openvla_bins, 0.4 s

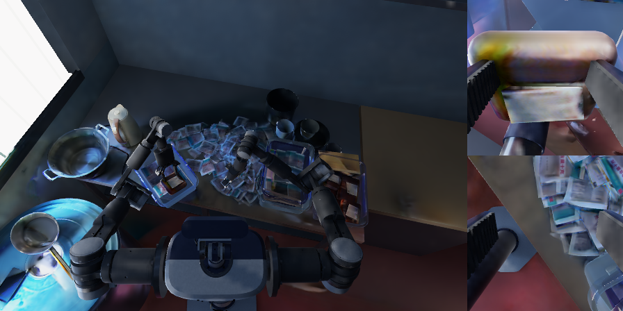R -11 124 1305, -16 40 90, 72 -58 38, 73. L -329 116 1374, 4 78 62, 73 -45 52, 63. Camera 1410, 2 -51 -86

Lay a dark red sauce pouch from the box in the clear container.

219 140 125 116 158 161 255 105 164 168 117 133 135 176
